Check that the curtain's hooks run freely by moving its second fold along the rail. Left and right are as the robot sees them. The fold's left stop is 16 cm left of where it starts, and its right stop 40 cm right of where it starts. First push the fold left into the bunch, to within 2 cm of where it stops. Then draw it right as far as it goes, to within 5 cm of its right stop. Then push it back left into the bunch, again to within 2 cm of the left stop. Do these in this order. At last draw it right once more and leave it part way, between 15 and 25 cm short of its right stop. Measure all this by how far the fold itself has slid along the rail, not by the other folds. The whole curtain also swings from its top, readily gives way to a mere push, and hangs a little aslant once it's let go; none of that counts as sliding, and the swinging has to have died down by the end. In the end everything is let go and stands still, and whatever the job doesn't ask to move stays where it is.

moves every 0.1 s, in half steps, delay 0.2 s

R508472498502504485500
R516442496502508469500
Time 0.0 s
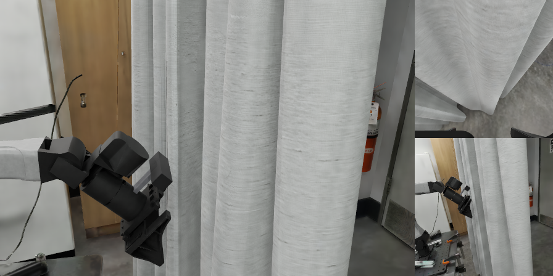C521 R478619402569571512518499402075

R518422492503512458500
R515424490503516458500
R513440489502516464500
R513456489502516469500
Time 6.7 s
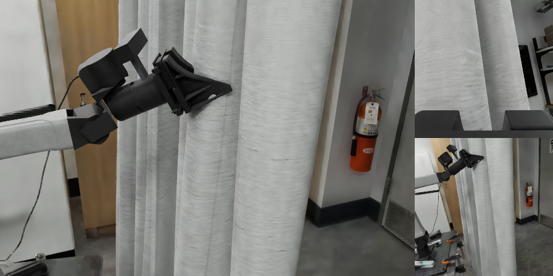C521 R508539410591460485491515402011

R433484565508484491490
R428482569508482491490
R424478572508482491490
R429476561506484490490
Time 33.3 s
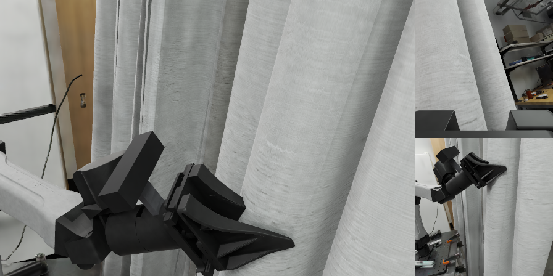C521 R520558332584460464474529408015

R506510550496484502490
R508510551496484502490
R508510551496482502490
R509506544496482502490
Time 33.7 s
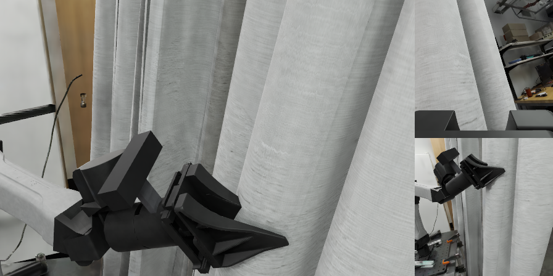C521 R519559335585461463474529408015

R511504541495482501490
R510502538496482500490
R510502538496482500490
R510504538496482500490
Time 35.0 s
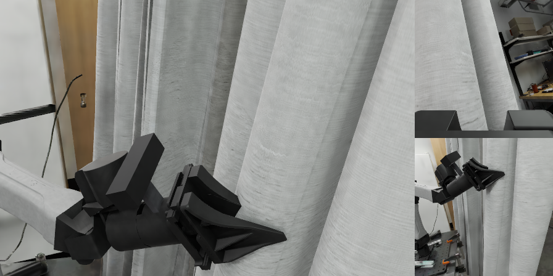C521 R520562339587463469479528407013

R501492505
R500490504
R501490503
R501490503
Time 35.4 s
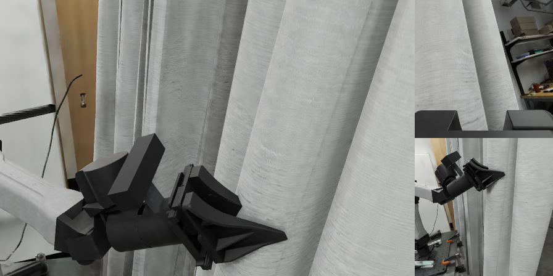C521 R521562340588463470480528406013

R499490502
R499490502
R499490502
R499490502
R499490502
R489490531
R481492558501498498490
R470492577501498498490
R459490596501494498490
R451480601499492497490
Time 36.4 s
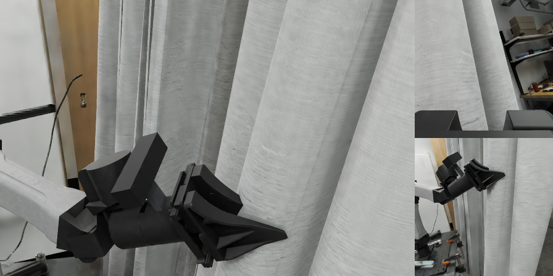C521 R521564344588465469479529407013

R446466598497494494490
R440452597497494489490
R435438597496494484490
R432426604495490481490
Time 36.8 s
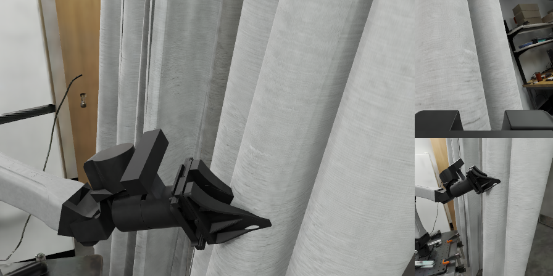C521 R519570358591471470479530407011

R438418584493488480490
R434404591492484477490
R430392603493480473490
R431388592494480471491
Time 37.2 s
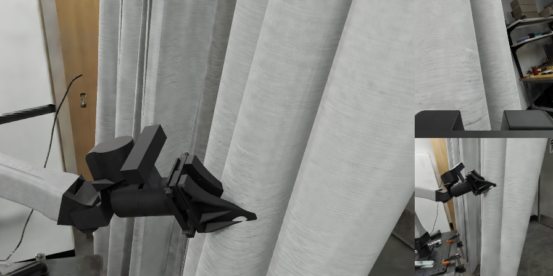C521 R516573366592476468476529408010

R437384577493478468491
R444378562492478466491
R441374554493478464491
R442374552493480464491
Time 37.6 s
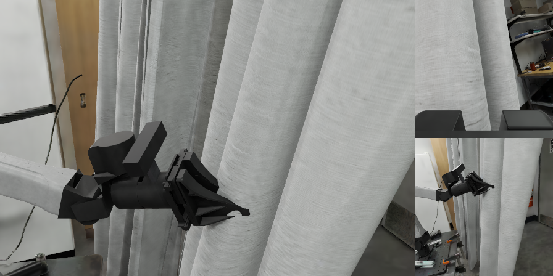C521 R515575371592479467474529408009

R442374552493480464491
R443376551493480464492
R436372576493476464492
R439374571494478467492
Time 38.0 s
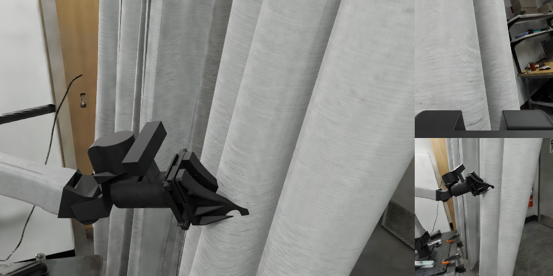C521 R514575372592479467474528408009

R441378559496480468492
R449388537497482468492
R445394552498484471492
R439394578500480472492
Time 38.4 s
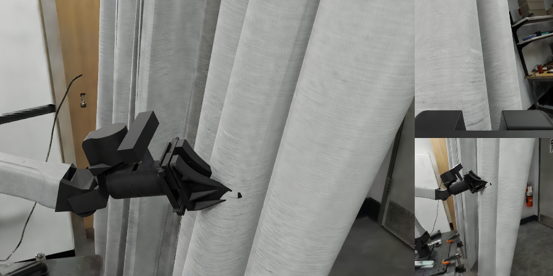C521 R512571379593475472479528406008

R433392602500476472492
R438398584500476472492
R446406554500480475492
R446412550501484478492
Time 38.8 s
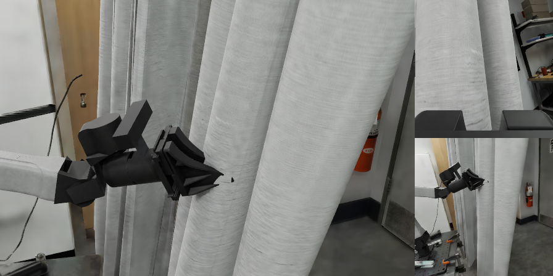C521 R508568390593473477484527405008

R440410565501484478492
R434406591502480476492
R441408579502478476492
R443408580502476476492
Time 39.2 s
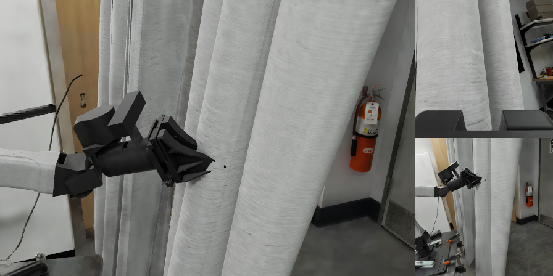C521 R505566397593473477485527405008

R444408578501478478492
R439404587502478476492
R445404572500478475493
R446400575500476475493
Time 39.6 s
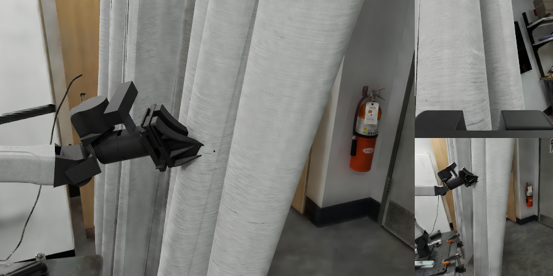C521 R501565408594473481489528405008

R445396579501476473493
R442392589503476474494
R451394573503476474494
R455394578503476474494
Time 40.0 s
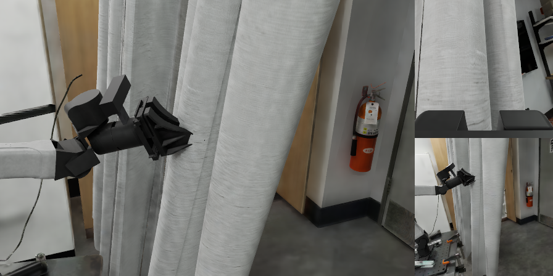C521 R496563419595472485493527404006

R457394584503476474494
R454394596502474476494
R466402584502472476494
R466406589504470477494
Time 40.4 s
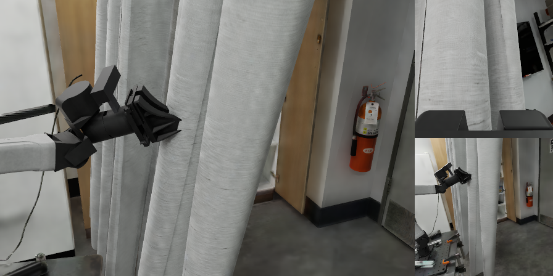C521 R491559428594470487496528404006

R465410593504470477494
R459410608506468478494
R455412619504464477494
R454416621503462479494
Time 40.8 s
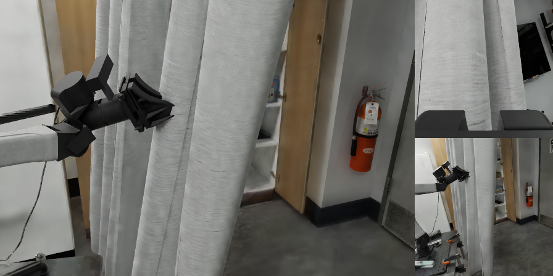C521 R487555438594468491501529404006

R458420614503464479494
R459424612503466479494
R460426615503466479494
R460430611502466480494
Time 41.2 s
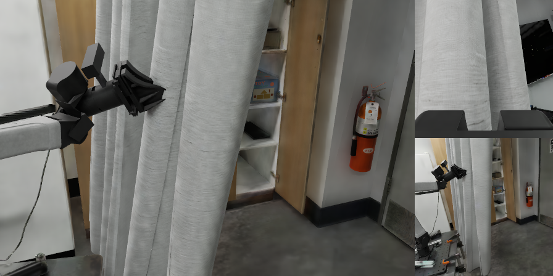C521 R481550451594465498509531405007

R458430614500464479494
R456432618502464480494
R461438609502466480494
R461440613502466480494
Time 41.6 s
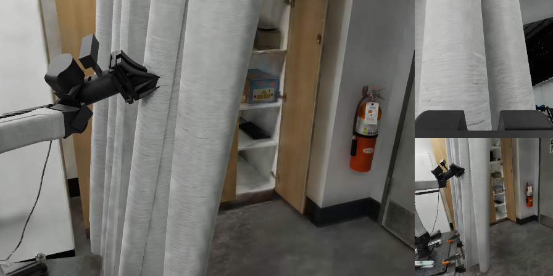C521 R477546463593464503515532407007

R460442615502466480493
R464446604500468479493
R464450599499468481493
R466452596499470481493
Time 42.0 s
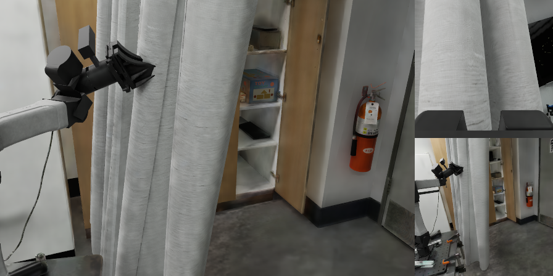C521 R473543474592463508521534408007

R467452594499470481493
R468458583499472481493
R470462577498472483493
R472464574498472483493
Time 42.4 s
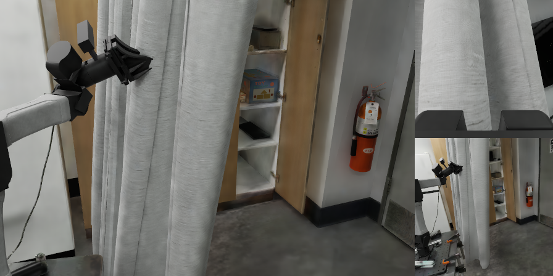C521 R471540481592462510524534409007

R473464572498472483493
R473466572498472483493
R473468572498472483493
R473470575498472483493
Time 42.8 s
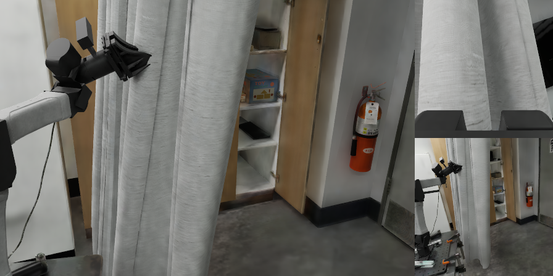C521 R470539483591461511526535410008

R473470575498474483492
R475472568498474483492
R476476562496474484492
R478478559496474484492
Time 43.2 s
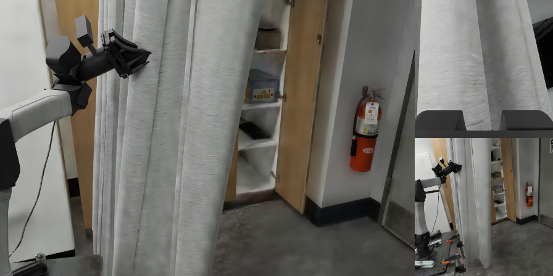C521 R469537486591461512527535410008

R478478559496474484492
R478478559496474484492
R478478559496476484492
R478478554497476485492
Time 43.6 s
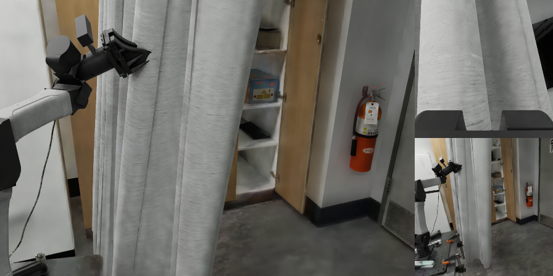C521 R469537486591461512527535410008

R480482546497478485492
R483484538497480485492
R487486532496484486492
R491488525495488488492
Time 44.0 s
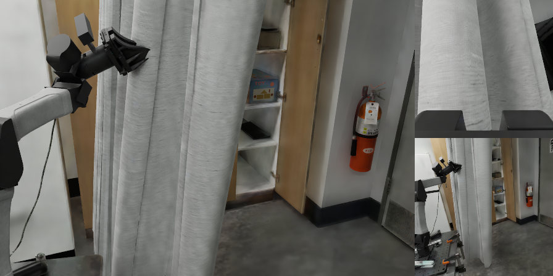C521 R467536490590459517532535412008

R493492517496492491492
R494492510495494493492
R496494507497496494492
R496494502
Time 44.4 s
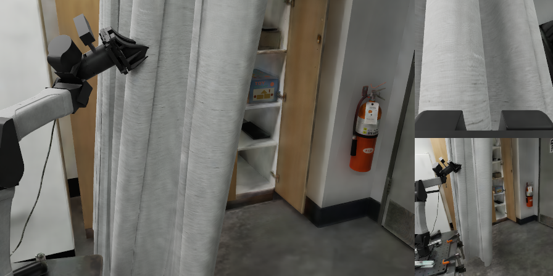C521 R467536493587456521537534413008

R498494499
R498496496
R499496495
R499496495
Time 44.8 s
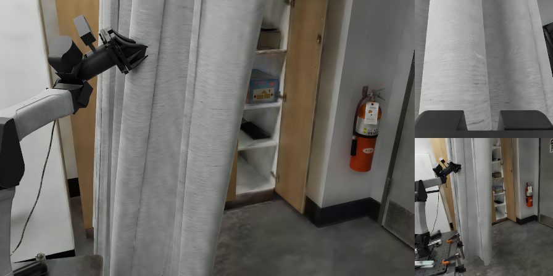C521 R466536494587455522539532414007

R499496495
R499496495
R499496497
R499496497
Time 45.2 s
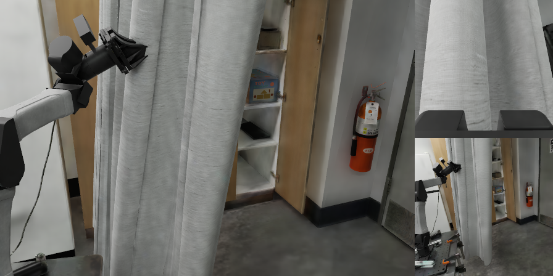C521 R467536494587455522538531413006

R499496497
R499496497
R507500467498502499494
R516504440496506500494
R523506416493508500494
R533508394494514503495
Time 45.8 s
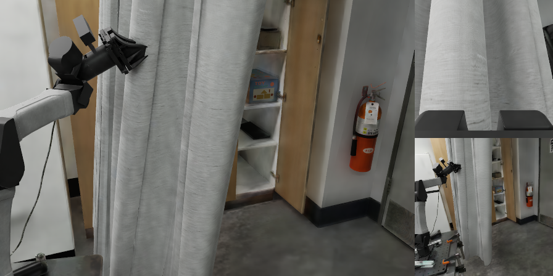C521 R466536493585454524540530414006

R541508383495520504495
R544508378495522504495
R534506404499518506495
R530504407499516506495
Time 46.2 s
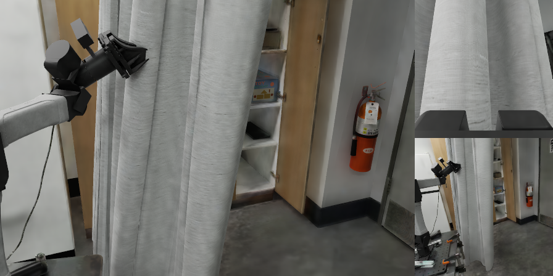C521 R470536480585453523538525411005

R528500403500516504495
R528498394501516503494
R524496410503516502494
R528496403503518502494
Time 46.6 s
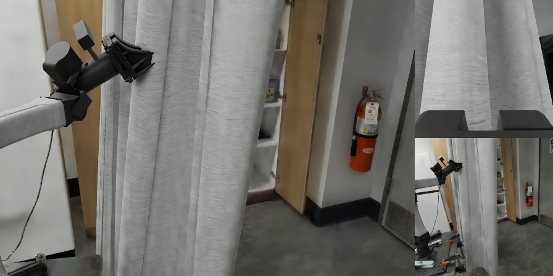C521 R474536470586453520533521408006

R529494392503520502494
R529492381503520502494
R524492394507518504494
R525492388508522502494
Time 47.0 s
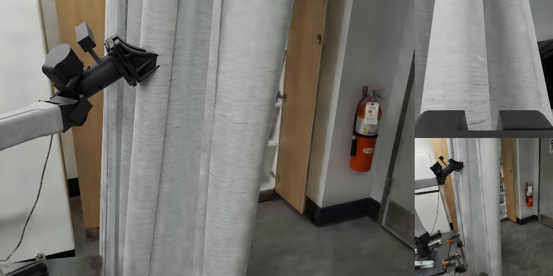C521 R478536462585452519531518407006

R526490381509522500494
R526490374509522500494
R519492391511520501494
R520492385511524501494
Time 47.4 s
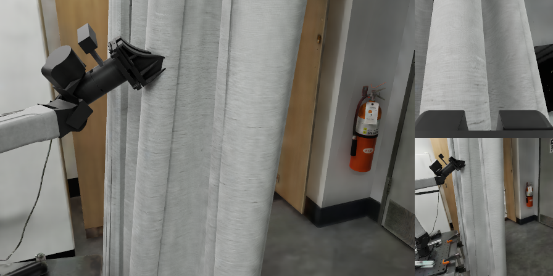C521 R483535449585450516527515405006

R521492378511524501494
R524492369511526501494
R518494384512526502494
R516492375515530502494
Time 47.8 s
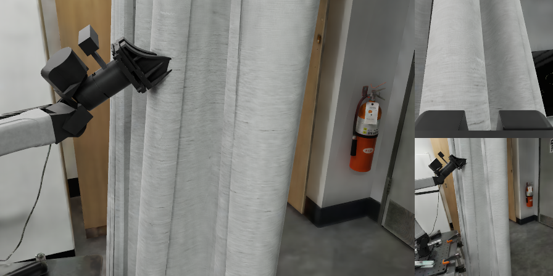C521 R487533439584448515525511404006

R515488366516532500494
R516486359515532497494
R511488368518532501494
R507490371521534500494
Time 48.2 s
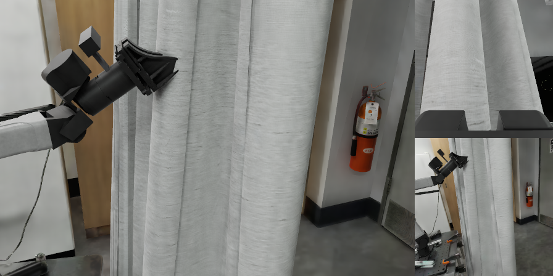C521 R490531430582445514522508403006

R504490376522534501494
R503492382521534500494
R503494386522534501494
R502494388524534502494
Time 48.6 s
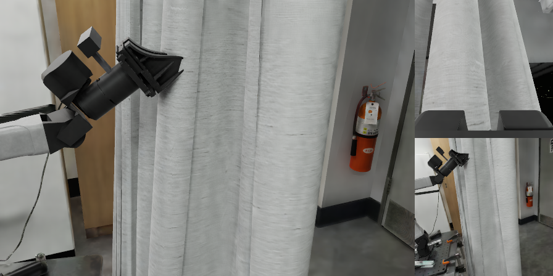C521 R492529422581442513520505402006

R501496390524534502494
R498496391526536503494
R498496391526536503494
R499496389526538503494
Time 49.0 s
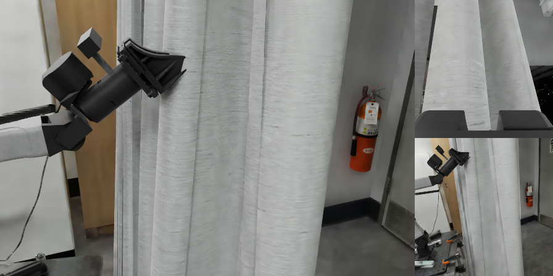C521 R493528419579441514520504402006

R498496386526538503494
R497496388526540503494
R497496392528540504494
R497498397528540504494
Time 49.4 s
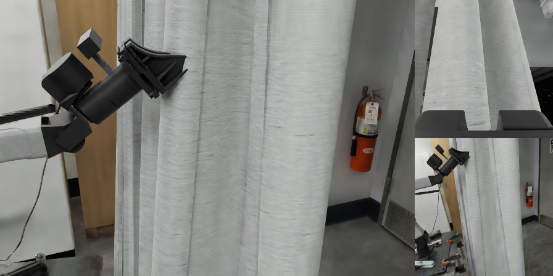C521 R494528418579440514520503402006

R496498399528538504494
R496500399528538504494
R495500400528538504494
R496500406528538504494
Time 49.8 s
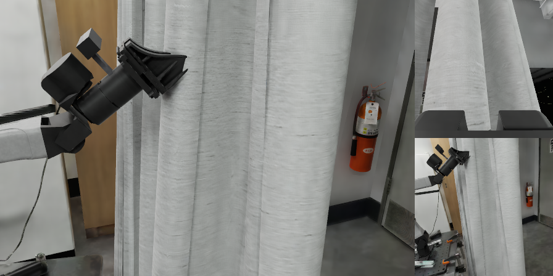C521 R494528417578440514520503402006

R499502414528536507494
R504506424527534509494
R507508435526530508493
R508512445523526508492
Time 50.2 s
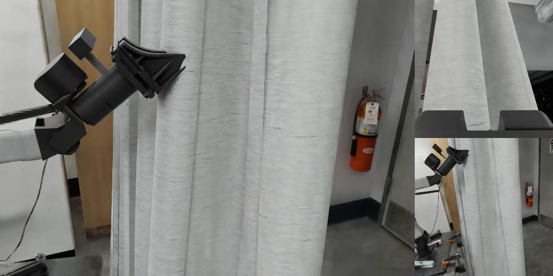C521 R492526412578438510516505401008

R511514453520522509492
R512514459518520508491
R513514461517520507491
R514516464516518509491
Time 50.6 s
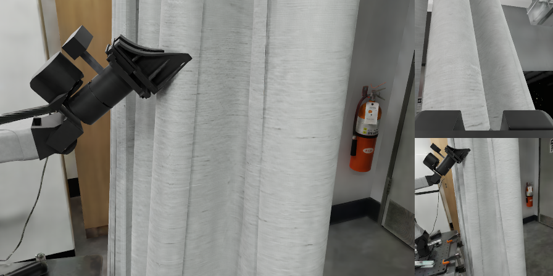C521 R491525410578438505513508401010

R513516468514516508490
R513516473512514507490
R514516476509512508490
R515516478509512508490
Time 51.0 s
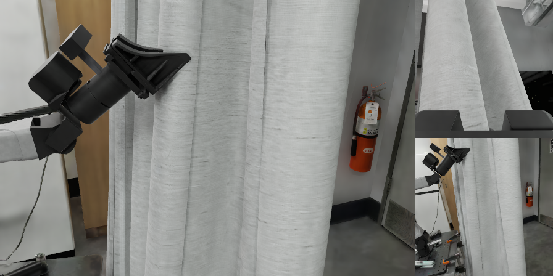C521 R491525408578438501510510401011

R514516483509510508490
R514516483508510507490
R515516486505508507490
R515518490503506506490
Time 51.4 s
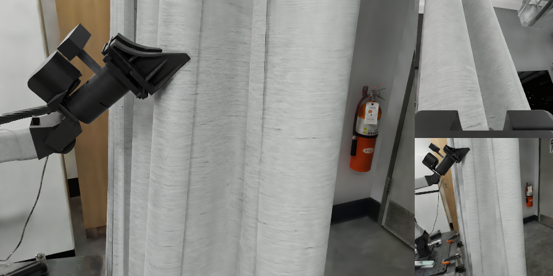C521 R491525407578438498508512401013

R514516492503506506490
R515518495501504505490
R514518496501504505490
R514518499500502504490
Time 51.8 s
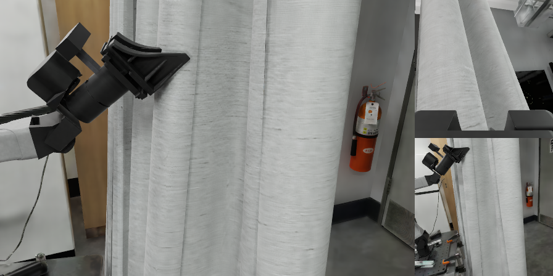C521 R491525406578438496506514401014

R514518499499502506490
R514518499499502506490
R514518499499502506490
R514516499
R514516499499502506490
R514516499
R514516499
R518510492500502504490
R531494469498502499490
R547470437495504493490
R561448401492504486490
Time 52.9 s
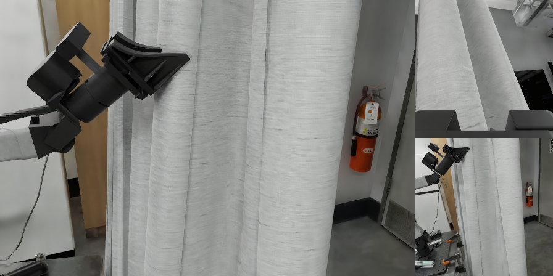C521 R492524405578438496506515401015

R557432372488504484490
R542426354485502482490
R521428351484500484490
R504440360484498488490
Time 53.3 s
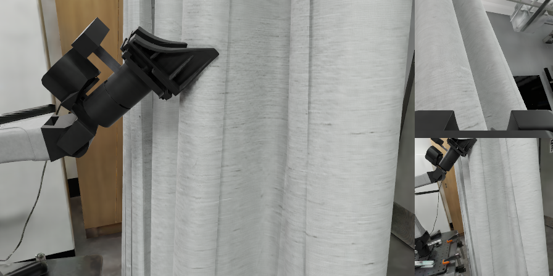C521 R504518384575434495502510401016

R496458382486494492490
R497478420490494497490
R504498461496492500490
R512510486499492502490
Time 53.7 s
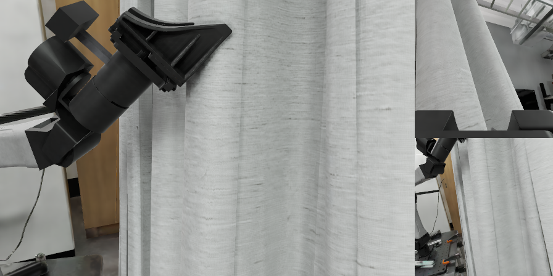C521 R503508362571429498499502400017

R518516497501492503490
R517514494
R514512487
R511508481
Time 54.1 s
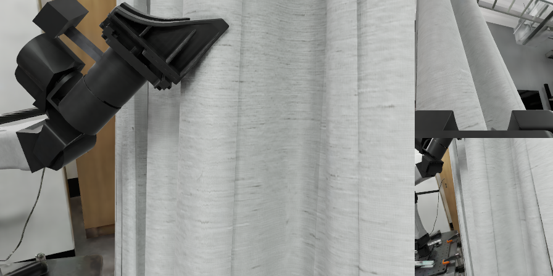C521 R504508363571430502506503400017

R509508480497508501490
R509508480497508501490
R509508480497508501490
R509508480497508501490
